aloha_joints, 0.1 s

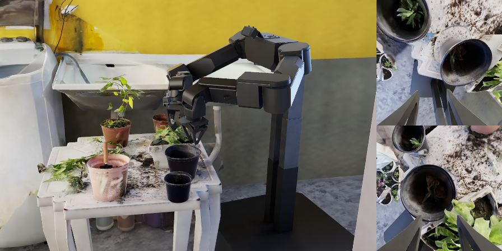R joints -66 7 74 -89 -68 -33 74, 462 112 198, 20 38 -90, 70 -70 -14, 48. L joints 80 -49 -86 97 106 62 -73, 449 267 197, -5 -17 -98, 28 -95 14, 38. Camera 978 1692 805, -32 -88 -34, -94 34 0
[1.388, -0.858, -1.496, 1.696, 1.852, 1.082, -1.281, 0.38, -1.145, 0.118, 1.299, -1.552, -1.179, -0.572, 1.284, 0.48]

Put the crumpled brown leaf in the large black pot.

[1.388, -0.858, -1.496, 1.696, 1.852, 1.082, -1.281, 0.40, -1.159, 0.158, 1.300, -1.624, -1.180, -0.630, 1.299, 0.48]
